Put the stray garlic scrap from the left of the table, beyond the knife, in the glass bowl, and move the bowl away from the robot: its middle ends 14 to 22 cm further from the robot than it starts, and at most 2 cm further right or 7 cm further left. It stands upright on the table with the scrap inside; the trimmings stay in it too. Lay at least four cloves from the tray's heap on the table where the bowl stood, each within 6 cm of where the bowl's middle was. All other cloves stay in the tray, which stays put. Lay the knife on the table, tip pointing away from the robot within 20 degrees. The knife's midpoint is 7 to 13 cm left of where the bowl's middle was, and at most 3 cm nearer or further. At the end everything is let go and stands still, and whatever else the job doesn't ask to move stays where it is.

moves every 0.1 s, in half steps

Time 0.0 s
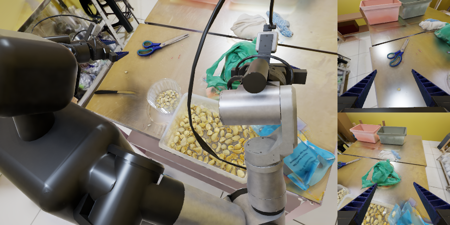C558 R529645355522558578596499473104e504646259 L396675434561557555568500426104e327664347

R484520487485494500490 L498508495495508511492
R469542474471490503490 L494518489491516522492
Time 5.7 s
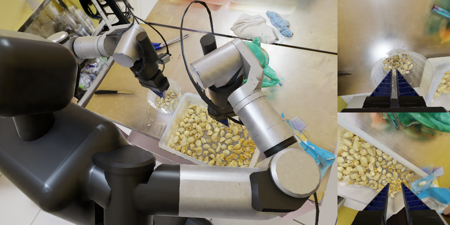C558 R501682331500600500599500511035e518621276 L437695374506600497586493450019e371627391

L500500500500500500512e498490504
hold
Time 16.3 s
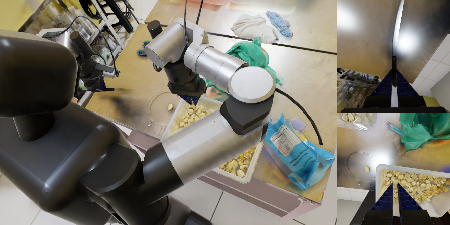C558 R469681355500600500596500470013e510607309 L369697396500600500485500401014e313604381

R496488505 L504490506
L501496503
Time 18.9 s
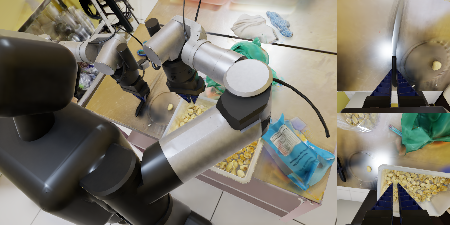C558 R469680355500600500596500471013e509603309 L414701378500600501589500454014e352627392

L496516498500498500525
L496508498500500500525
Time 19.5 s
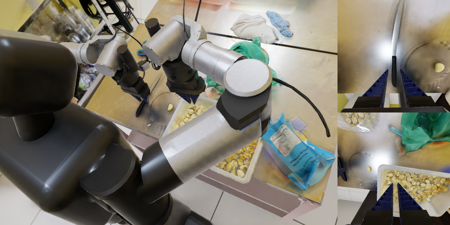C558 R469680355500600500596500471013e509602309 L414703378500600501589500455037e352628392

hold
L498466499
L500432500500496500500
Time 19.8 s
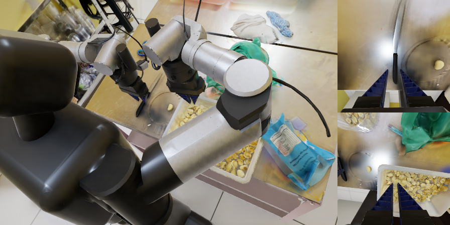C558 R469680355500600500596500471013e509602310 L413698377499600500590501456037e351625393

R478498523 L484404519501494498500e478430517
R453496546 L458396535501492498500e451412514
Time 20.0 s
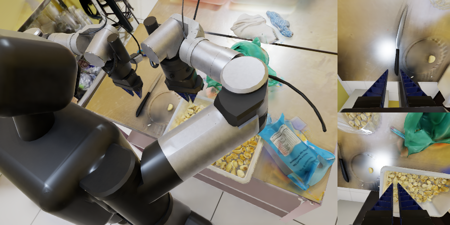C558 R466680358500600500595500470013e507603313 L409688379499600499591500458037e348618394

R426500569 L428420559503492497500
R416508584 L407450568501494498500
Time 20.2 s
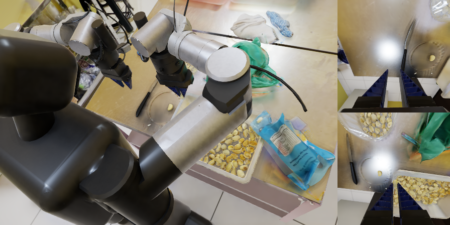C558 R457680366500600500596500471013e500604321 L401681386500600500592500460037e338610393

R428544570 L393466571500492500500
R451576551 L396468570500490500500
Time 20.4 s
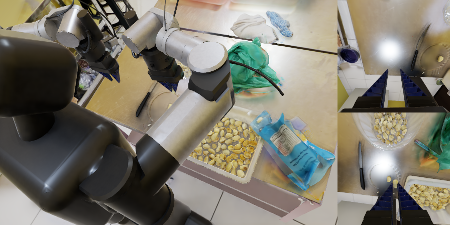C558 R451686373500600501596500471013e492607328 L389677393500600500593500462037e327604390

R473590524 L413474559500492500500
R486586507 L433480548502494501500
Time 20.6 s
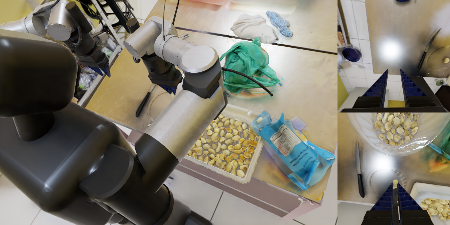C558 R448695376500600501596500471013e488612330 L381675399500600500593500464037e320600386

R496562498 L467490523
R497540497 L493496508
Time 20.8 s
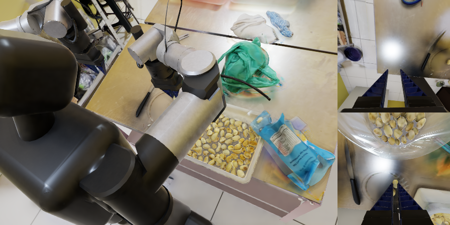C558 R448700376500600500595500470013e487615330 L378674401499600501594501465037e318598385

R498518499500500500514
R497508497498500499514
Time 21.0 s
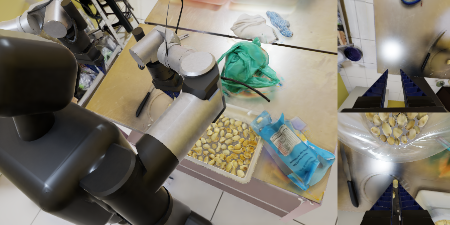C558 R448702376500600500595500470020e487616330 L378674401499600501594501465037e318598385

R496502500500500500511
hold
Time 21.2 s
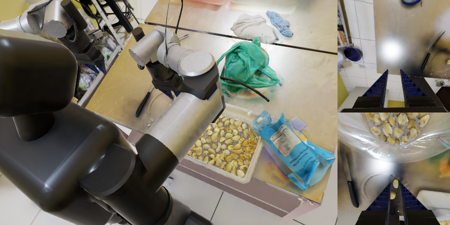C558 R448702376500600500595500470026e486616330 L378674401499600501594501465037e318598385

hold
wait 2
R499466497500492500500
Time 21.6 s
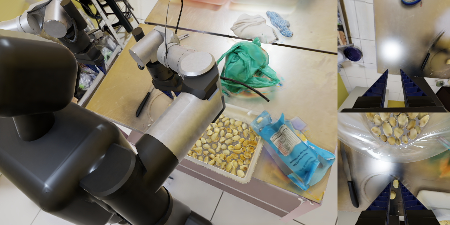C558 R448701375500600500596500471026e487615330 L378674401500600501594501465037e318598385

R501432498500484500500
R515402489502474501500e526460489
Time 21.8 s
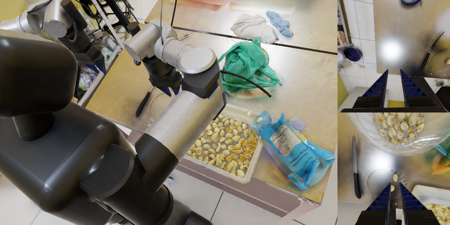C558 R449693374500600500598500479026e488611329 L378674401500600501594501465037e318598385

R527390472500468500500e541454478
R550428441500466500500
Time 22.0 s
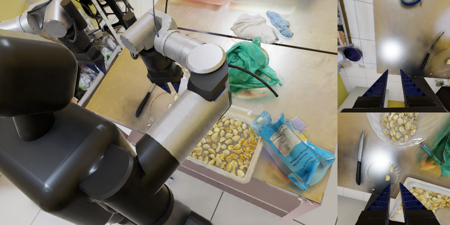C558 R453683370500600500600500491026e494607326 L378674401500600501594501465037e318598385

R570470414502466501500
R583502393500470500507
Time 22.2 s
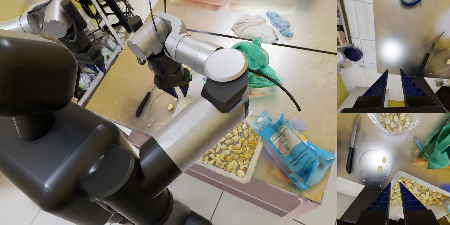C558 R461681360501600500600499503028e503605317 L378674401500600501594501465037e318598385

R578512394500470500507
R564514412500474500505
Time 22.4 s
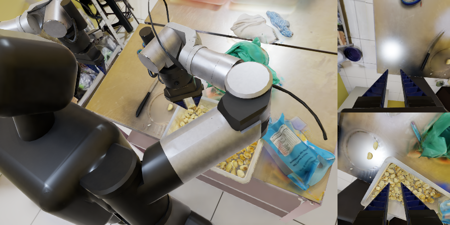C558 R469682350501600500599499514033e511604307 L378674401500600501594501465037e318598385

R550510430500480500500
R526504463500490500500
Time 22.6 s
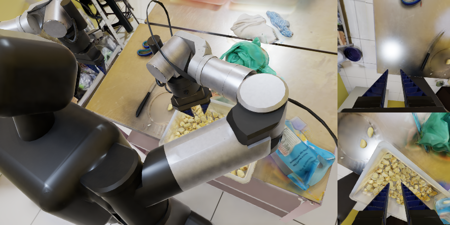C558 R474683344501600500598499520034e514604301 L378674401500600501594501465037e318598385

R506502490
hold
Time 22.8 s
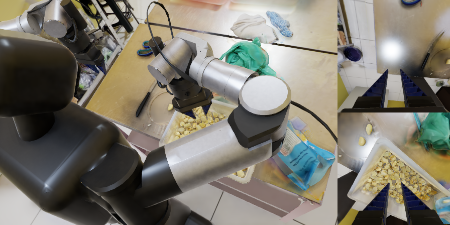C558 R474683343501600500598499520034e515604300 L378674401500600501594501465037e318598385

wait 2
R506524502
R511548505
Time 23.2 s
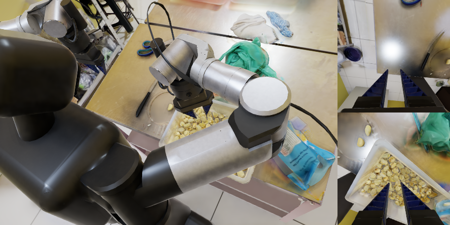C558 R475686344501600501598499521034e515605300 L378674401500600501594501465037e318598385

R508550497
R502538496
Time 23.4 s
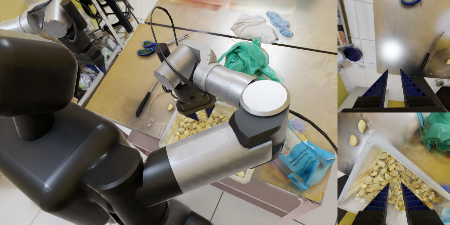C558 R476691344501600501598499520034e515608300 L378674401500600501594501465037e318598385

R499518497499500502466
R499506497499500502466
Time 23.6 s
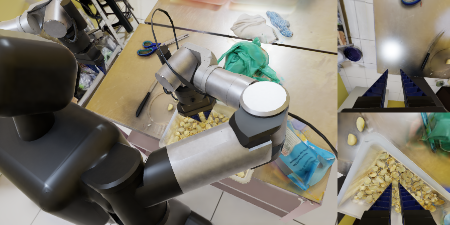C558 R475693344500600501598500521018e514609300 L378674401500600501594501465037e318598385

R503500499498502499481
R503500499498502499483
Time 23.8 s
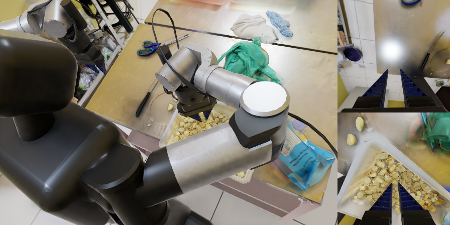C558 R475693344500600500598500520017e514609300 L378674401500600501594501465037e318598385

R500500500500500500483
R500500500500500500483
R500476500
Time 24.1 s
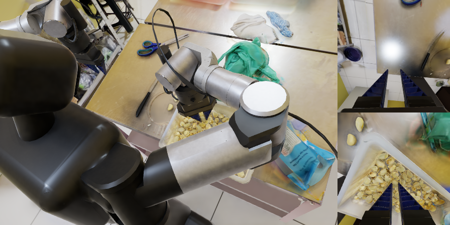C558 R475692343500600500598500520017e514608300 L378674401500600501594501465037e318598385

R499454502
R491440511
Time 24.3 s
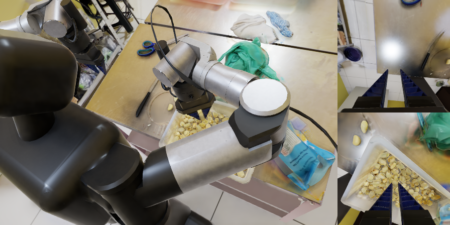C558 R475687344500600499598500520017e514605300 L378674401500600501594501465037e318598385

R483436515
R488462513
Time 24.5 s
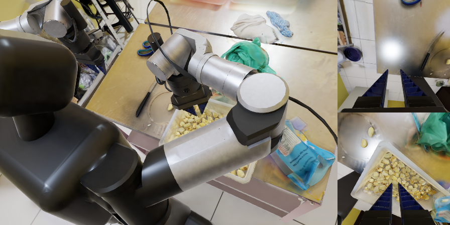C558 R473681345500600500598500520017e514603301 L378674401500600501594501465037e318598385

R495488507
hold
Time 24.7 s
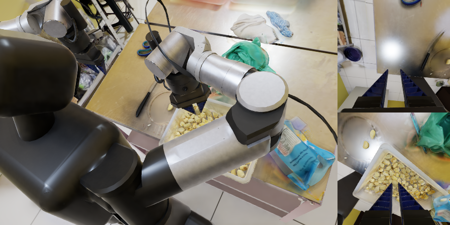C558 R473680345500600500598500520017e514603302 L378674401500600501594501465037e318598385

hold
R481498520
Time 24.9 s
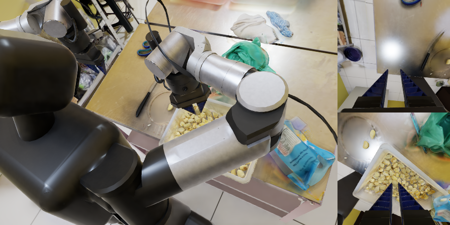C558 R472680346500600500598500520017e513603303 L378674401500600501594501465037e318598385

R461498542
R438496567
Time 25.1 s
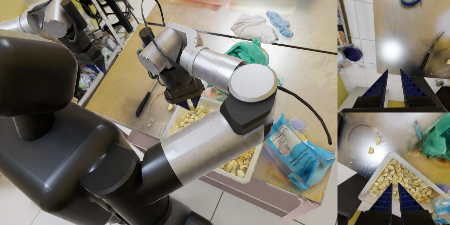C558 R467680351500600500598500520017e509604310 L378674401500600501594501465037e318598385

R425494582
R418492590
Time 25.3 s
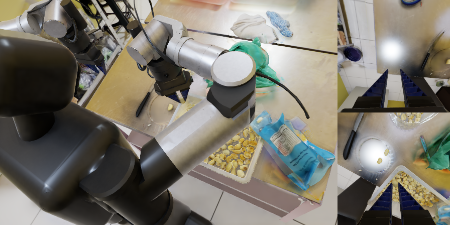C558 R458679360500600500598500521017e501605319 L378674401500600501594501465037e318598385

R420492590
R424506586
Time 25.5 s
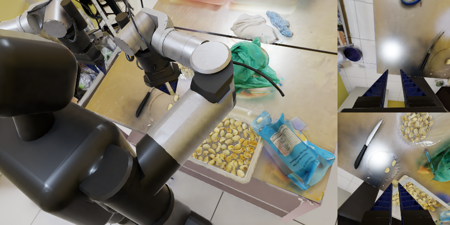C558 R449679370500600500598500521017e492605328 L378674401500600501594501465037e318598385

R428522581
R448556559
